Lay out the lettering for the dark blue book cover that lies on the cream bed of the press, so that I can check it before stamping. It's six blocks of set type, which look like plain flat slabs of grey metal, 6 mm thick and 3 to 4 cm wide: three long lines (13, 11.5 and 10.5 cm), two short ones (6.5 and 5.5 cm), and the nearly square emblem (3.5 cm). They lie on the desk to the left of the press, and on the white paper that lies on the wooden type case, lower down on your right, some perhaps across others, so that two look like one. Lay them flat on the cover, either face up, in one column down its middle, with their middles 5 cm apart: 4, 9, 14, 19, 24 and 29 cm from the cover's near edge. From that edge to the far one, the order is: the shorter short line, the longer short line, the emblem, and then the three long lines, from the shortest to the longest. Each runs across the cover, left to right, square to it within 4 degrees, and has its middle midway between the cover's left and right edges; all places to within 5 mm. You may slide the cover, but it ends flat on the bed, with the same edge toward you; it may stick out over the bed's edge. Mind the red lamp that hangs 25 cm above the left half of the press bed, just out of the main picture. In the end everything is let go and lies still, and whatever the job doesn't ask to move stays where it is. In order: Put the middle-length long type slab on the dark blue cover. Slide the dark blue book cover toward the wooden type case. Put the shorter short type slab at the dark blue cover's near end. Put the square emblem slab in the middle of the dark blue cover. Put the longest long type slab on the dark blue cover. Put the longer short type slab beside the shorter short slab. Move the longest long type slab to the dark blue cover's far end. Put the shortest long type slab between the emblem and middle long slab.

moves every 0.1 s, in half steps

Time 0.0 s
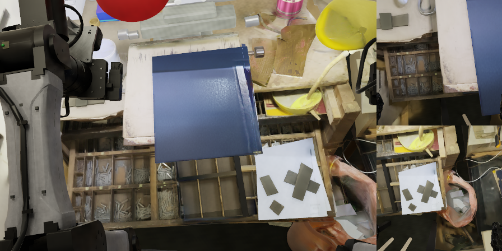C559 R582631342502589546600502491094 L445632352502589546600501494094

R496524502502504500469 L503502508511502493466
R492548503504506502469 L508504515521504486466
R488570505506508501484 L512502521528506481482
R487564511514510500500 L517484526536508482500
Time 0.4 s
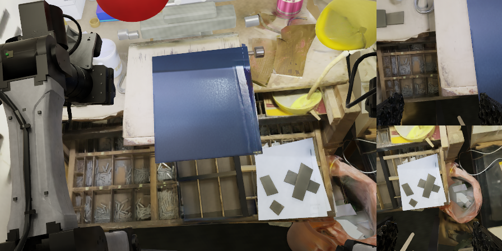C559 R581642341501591541599504490064 L444637353506588548600495495061

R488556519518510498500 L520474532540510484500
R490556523520512498500 L522478538540510484500
R491558525520512498500 L521484542538510484500
R493562525520512498500 L521486546538512484500
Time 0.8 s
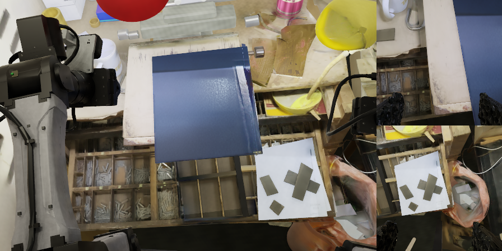C559 R579655341502591542599504487064 L446638356513581557599490492061

R497532525520510498500 L516478538535510488500
R497532528520508498500 L517480542537508488500
R495538529520508498500 L519484548539508488500
R490560523518510500500 L520494552539508486500
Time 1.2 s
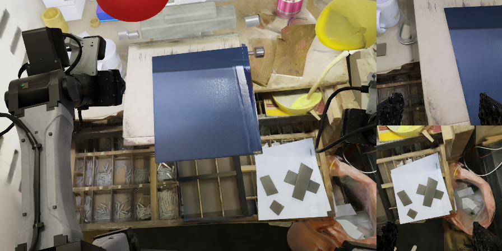C559 R577667342503589545598505483064 L448643362519574565598485487061

R494538519516508500500 L517484544533506488500
R497534525518510498500 L513484549535506490500
R495536529522510498500 L514488555539506490500
R491558525518510498500 L516504559539508488500
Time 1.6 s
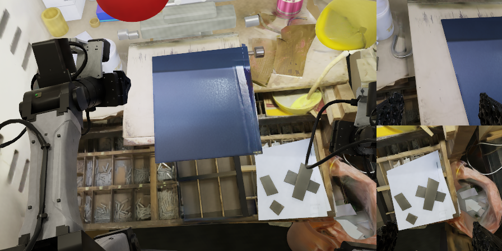C559 R576679342505588546598505480064 L449648367523567571597483485061

R494538523516508498500 L515490547535506490500
R497534528518508498500 L513482551535506492500
R495544533520510500500 L512488557535506492500
R491570525514510500500 L513508561531506493500
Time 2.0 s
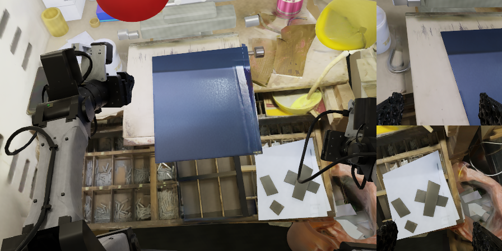C559 R575686343506586550597505478064 L449651372524559577597483483061

R494550521512508501500 L511504549525504491500
R495544529516508498500 L514502553523504493500
R496544535520510498500 L518496558526504495500
R491566529516510500500 L519508564524502495500
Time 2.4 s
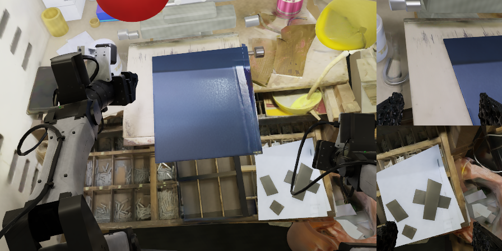C559 R573700343508586550597506476064 L450658380526554580596482481061

R497546525514510500500 L515506549518502496500
R497540532518510500500 L514500553516498496500
R494540539522510500500 L513492561516494498500
R491564531518510500500 L516500571514492500500
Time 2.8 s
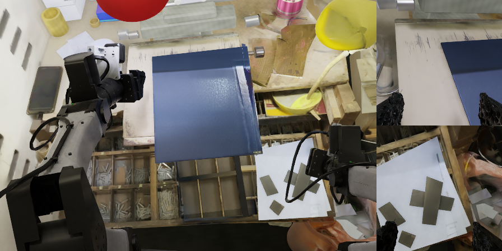C559 R572710344509586551596506473064 L453663385528552581596480480061

R495544525516508498500 L510492557514492500500
R496536535520508500500 L509474563514488502500
R495536543526510499500 L512458573516486502500
R492560535522510500500 L519460586512486503500
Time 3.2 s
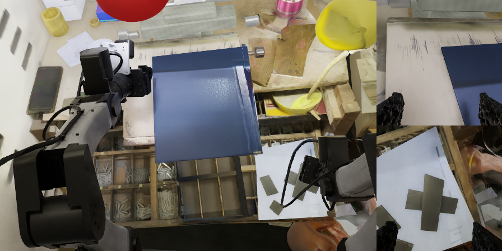C559 R571724344511586551595506470064 L457667393525554581597481483061

R493542525518508500500 L513466567512488501500
R494534537522510500500 L511470563506484501500
R493534547526510499500 L513472563502482502500
R490556539522510500500 L522472570498480502500
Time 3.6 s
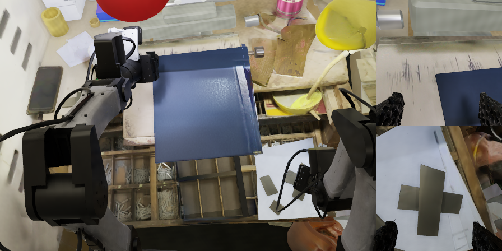C559 R570733344512585552595506468064 L459666401521554582598483487061

R494538539520510500500 L515482551496484502500
R495520551526510501500 L506498534490482503500
R496512555528510501500 L499506524488480503500
R494524541520508500500 L501508524488480503500
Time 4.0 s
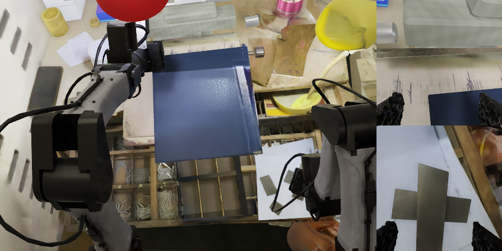C559 R569743346514583555594507465064 L463666408514558580599485494061

R495524529514508500500 L504508520488484503500
R497516526514506500500 L502504518490486503500
R499506524514506499500 L498498514494488501500
R498508518510504499500 L497500510498490500500
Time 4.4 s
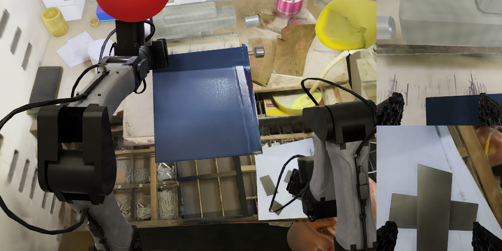C559 R569747347515581557593508464064 L463668409510562578599486499061

R498508516508504499500 L497502508498492500500
R500512516508504499500 L499504510500494500500
R499514512506504499500 L501508510
R499516510506504499500 L503508510500494500500
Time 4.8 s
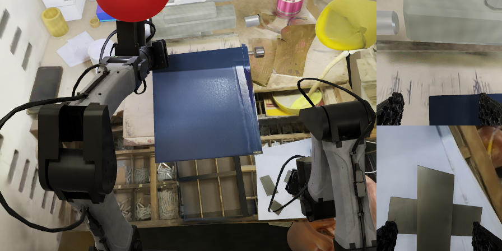C559 R569749348515580558593509464064 L463669409508563577599486501061

R499510510506504499500 L503506510
R499506510506504499500 L503504510
R499500508 L501500510
R499500508 L501500510
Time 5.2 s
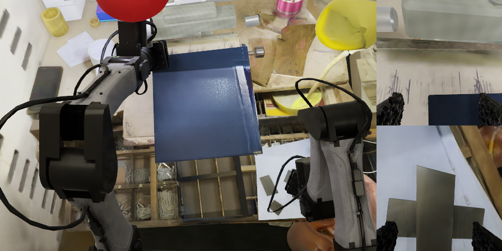C559 R568750349516580559593509463064 L463670409508564577599486502061

R499500506 L501498510
R499500506 L501498510
R500500504 L501496510
L501492508
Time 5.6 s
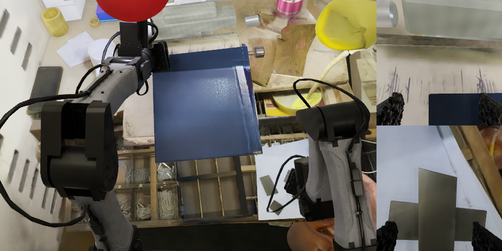C559 R568750349516579560592509463064 L463671409506565576599487503061

L501488508
L501486508
L501486508
L501488506
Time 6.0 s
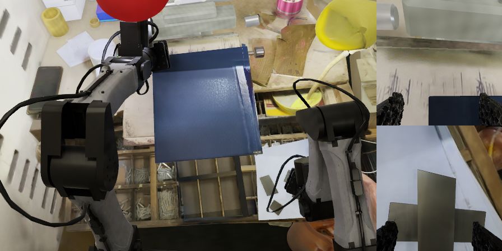C559 R568750350517578560592509462064 L463670409506564577599486504061

L500492504
hold
hold
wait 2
R498508500 L502508496
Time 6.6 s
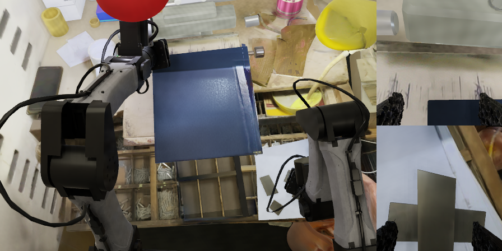C559 R568750350517578560592509462064 L463670410506563577599486503061

R498514498 L501516494
R498520500 L501522494
R498518502 L501532490
R498510504 L501536488494502501500
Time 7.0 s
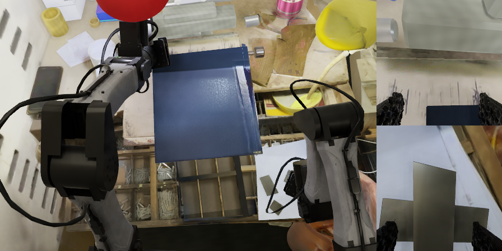C559 R568753349517579559592509462064 L463669411506561579599486503061

R499506506 L500540486492502501500
R499506506 L501540488494502503500
R498508504 L500542486494502503500
R498508504 L500544486492502503500
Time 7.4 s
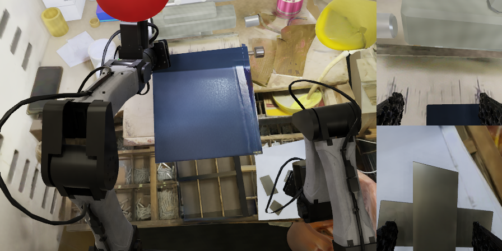C559 R568755350517579559592509462064 L463671411506561579599486503061

R498506502 L500540486492502501500
R500506502 L501534488492502501500
R500506502 L500532486492502501500
R500506502 L500532486492502503500
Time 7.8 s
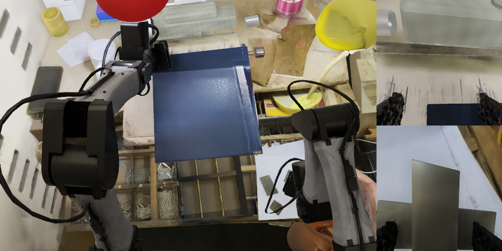C559 R568756350517579559592509462064 L463671411506561579599486503061

R498504502 L500532486492502503500
R500500502 L500532486492502503500
L501528488494502501500
L501518492
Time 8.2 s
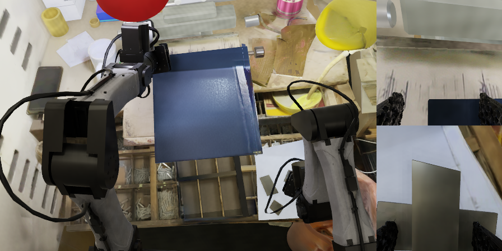C559 R568756350517578560592509462064 L463673410506561579599486503061

L501516492
L499516492494502501500
L501516490492502501500
L501516490492502501500
L499516492492500501500
L499516492494500501500
L499516492494500501500
L499514492494500501500
